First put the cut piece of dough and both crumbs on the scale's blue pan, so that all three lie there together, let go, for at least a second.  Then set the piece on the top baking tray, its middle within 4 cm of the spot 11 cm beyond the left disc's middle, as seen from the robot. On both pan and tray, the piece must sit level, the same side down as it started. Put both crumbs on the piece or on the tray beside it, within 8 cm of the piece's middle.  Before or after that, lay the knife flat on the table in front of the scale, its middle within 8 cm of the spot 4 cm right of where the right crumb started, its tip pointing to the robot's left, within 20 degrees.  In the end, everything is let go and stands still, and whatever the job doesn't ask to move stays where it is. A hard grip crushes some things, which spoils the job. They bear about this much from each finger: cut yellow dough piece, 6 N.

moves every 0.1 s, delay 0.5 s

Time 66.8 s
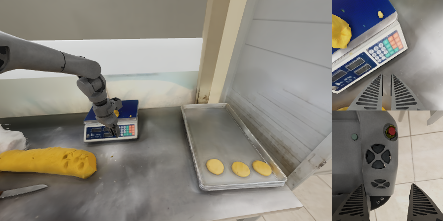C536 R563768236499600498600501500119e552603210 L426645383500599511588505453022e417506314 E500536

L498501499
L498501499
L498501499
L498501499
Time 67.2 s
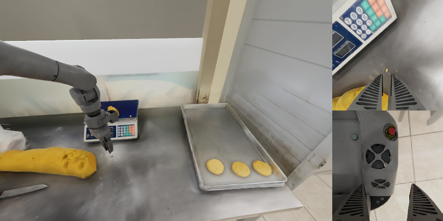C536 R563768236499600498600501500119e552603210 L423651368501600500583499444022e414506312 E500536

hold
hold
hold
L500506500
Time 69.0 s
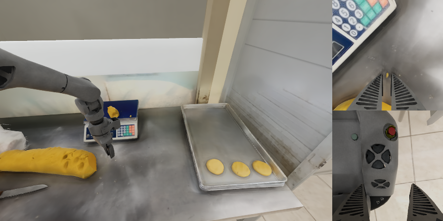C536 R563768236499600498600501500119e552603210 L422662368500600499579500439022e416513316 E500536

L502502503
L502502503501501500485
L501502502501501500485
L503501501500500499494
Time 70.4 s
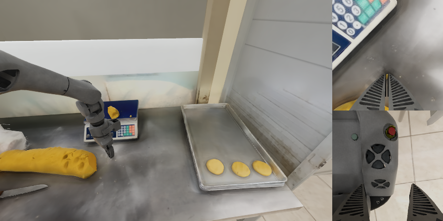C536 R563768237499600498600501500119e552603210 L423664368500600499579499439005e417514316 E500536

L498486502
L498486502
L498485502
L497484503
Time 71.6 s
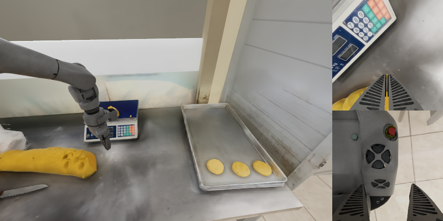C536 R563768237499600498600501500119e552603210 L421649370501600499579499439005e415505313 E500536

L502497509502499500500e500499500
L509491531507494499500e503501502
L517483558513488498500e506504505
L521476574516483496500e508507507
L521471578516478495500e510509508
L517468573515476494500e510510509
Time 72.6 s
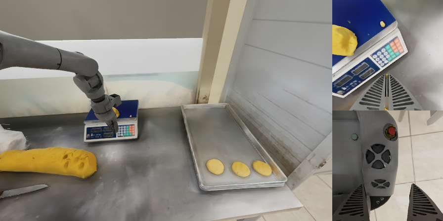C536 R563768237499600498600501500119e552603210 L428638396503598520589507455005e417505314 E500536

L502499505500495498500e502503502
L502501502
L502502499
L502502499
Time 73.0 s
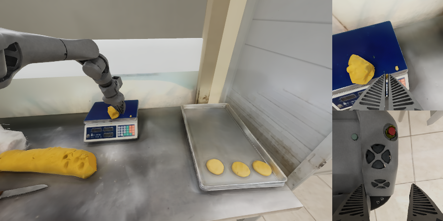C536 R563768237499600498600501500119e552603210 L432624419503593536599502487005e420508316 E500536

L502501499
L502501499
L502501499
hold
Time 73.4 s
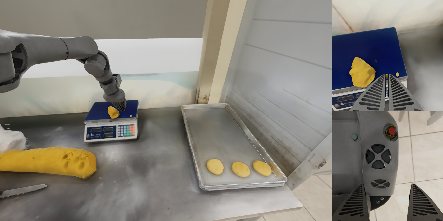C536 R563768237499600498600501500119e552603210 L432622422502593538600500494005e421509317 E500536

hold
hold
hold
L500507500
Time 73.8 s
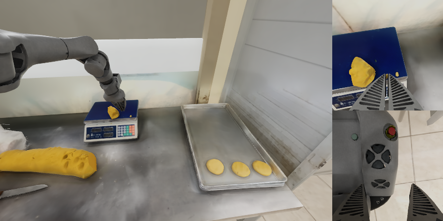C536 R563768237499600498600501500119e552603210 L433623422502593537600500494005e421509317 E500536

L500513500
L500515501
L499514502
L499513502
L499512502
L498511503
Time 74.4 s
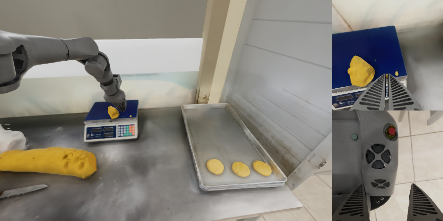C536 R563768236499600498600501500119e552603210 L433624421503593537600499494005e421510317 E500536

L498510503
L498507502
L498506502
L498506502
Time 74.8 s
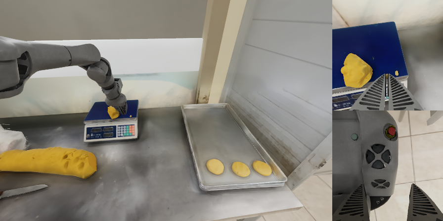C536 R563768237499600498600501500119e552603210 L434629421503593537600499494005e421513318 E500536

L498505502
L498503503
L498501503501500501518
L498500503501500501518
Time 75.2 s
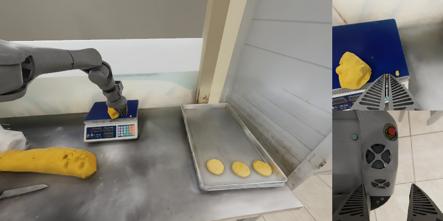C536 R563768237499600498600501500119e552603210 L434633421503593537600499494005e422514318 E500536

L498500502501500500511
L498500502
L499500502
hold
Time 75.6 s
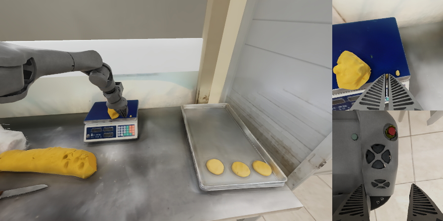C536 R563768237499600498600501500119e552603210 L434634421503593537600499494008e422515319 E500536

hold
L499494501
L499488500
L500490500
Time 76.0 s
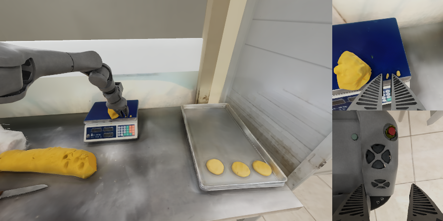C536 R563768237499600498600501500119e552603210 L433634421503593537600499494021e421515318 E500536

L501491499
L502489498
L502491499
L502496499
L502499499
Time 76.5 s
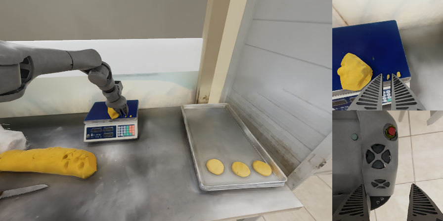C536 R563768236499600498600501500119e552603210 L433632422503592538600500494021e421514318 E500536

L502499499
L502499499
L502499499
hold
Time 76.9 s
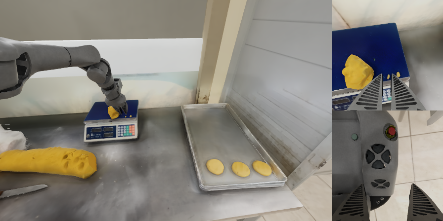C536 R563768236499600498600501500119e552603210 L433629422502592538600500494021e421513318 E500536

hold
hold
hold
L505499503501499500500e503500502
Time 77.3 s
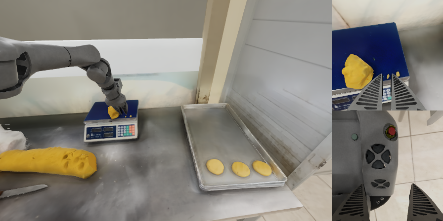C536 R563768236499600498600501500119e552603210 L433629421503593538600499494021e421513318 E500536

L518498508502495500500e507500503
L526497511503492500500e509501504
L524500507503493500500e508501503
L511503502501497500500e503501502
L502500502
L499500502
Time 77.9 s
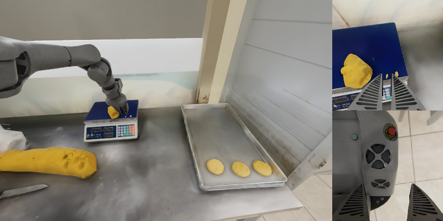C536 R563768236499600498600501500119e552603210 L434628422502592538600499496021e421512318 E500536

L499503500
L499503500
L499502500
hold
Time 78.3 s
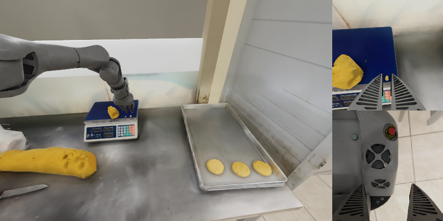C536 R563768236499600498600501500119e552603210 L442628424500591541600499503021e423512319 E500536

hold
hold
L500507501
L500513502
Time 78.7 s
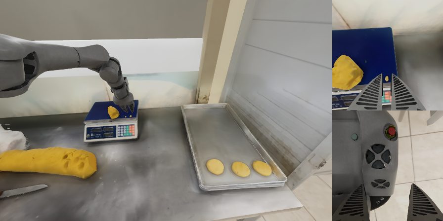C536 R563768236499600498600501500119e552603210 L442628424500591541600499503021e424512319 E500536

L501516502500501500500
L500510501
L500508501
L500508501
L500508501
L500506501
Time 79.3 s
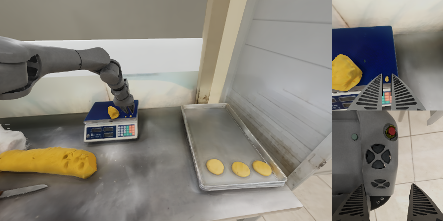C536 R563768236499600498600501500119e552603210 L442631424500591540600499503021e424514319 E500536

L500504501
L499502501
hold
hold
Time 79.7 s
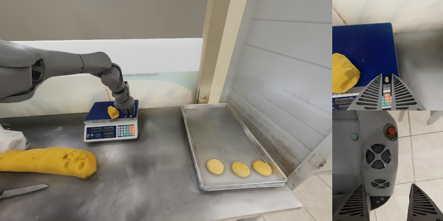C536 R563768236499600498600501500119e552603210 L442634424500592540600499502021e425516320 E500536

L499501500500500501487
L499501500500500501487
L501501500500500500494
hold
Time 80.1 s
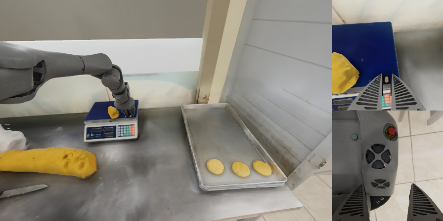C536 R563768236499600498600501500119e552603210 L442635425500591540600499502021e425516320 E500536

hold
hold
L500498500
L500496500
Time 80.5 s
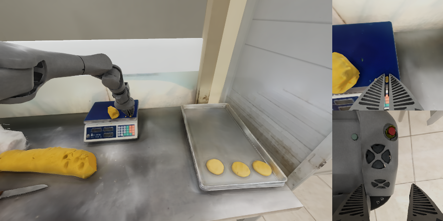C536 R563768236499600498600501500119e552603210 L442635425500591540600499502008e425516320 E500536

L502490500
L503485500
L505482500
L505482500
L506482500
L505482500
L505483500
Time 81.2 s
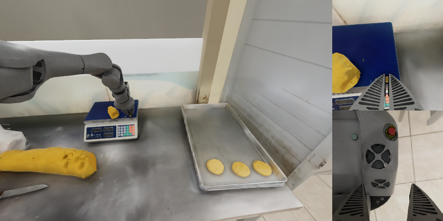C536 R563768236499600498600501500119e552603210 L441634425499591541600500502008e425516320 E500536

L504489500
L503495500
L503497500
L503497500
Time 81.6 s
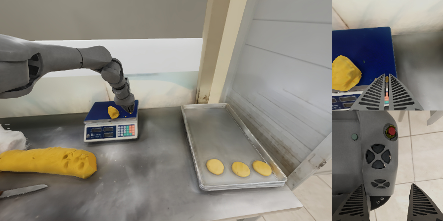C536 R563768236499600498600501500119e552603210 L443628425499591541600500503008e425513319 E500536

L502498499
L502498499
hold
hold
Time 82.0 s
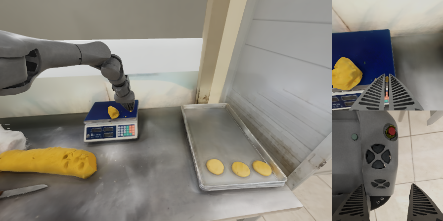C536 R563768236499600498600501500119e552603210 L443625425499591541600500502008e425511319 E500536

hold
hold
hold
L516503501501503501500e505501502
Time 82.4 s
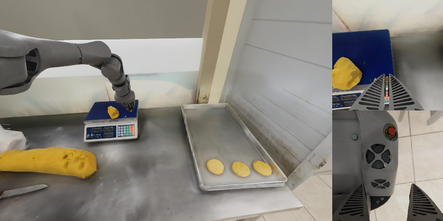C536 R563768236499600498600501500119e552603210 L444625425500591541600500502008e425511319 E500536

L561511501503513502500e519504507
L622521494506526503500e539509512
L677531473507537502500e556514513
L623523474504525500500e539510508
L637524450504528498500e543512505
L674523419507538495500e554515502
L635519428503529495500e541512500
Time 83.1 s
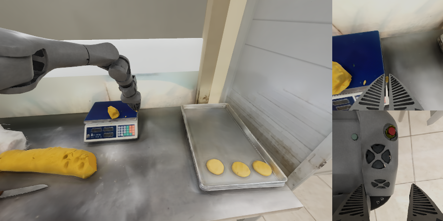C536 R563768236499600498600501500119e552603210 L459626425502590543600502491008e430511320 E500536

L615514418502526494500e538511497
L615508408503527493500e538512495
L582508426501519495500e527509496
L543504458500510497500e515506497
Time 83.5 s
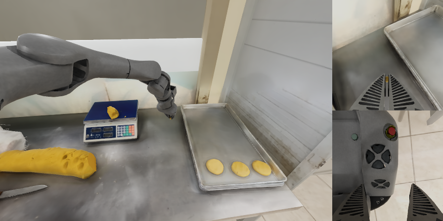C536 R563768237499600498600501501119e552603210 L517635412522586546587504451008e447515323 E500536

L518502483501505498500e506503499
L510502490500503499500
L502501499
hold
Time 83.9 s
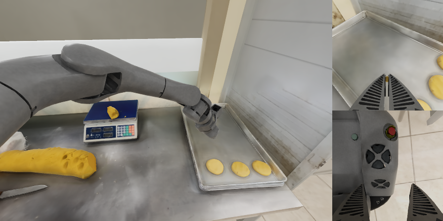C536 R563768236499600498600501500119e552603210 L565639380544582536563500423008e462519323 E500536

hold
hold
L501507500
L500512500
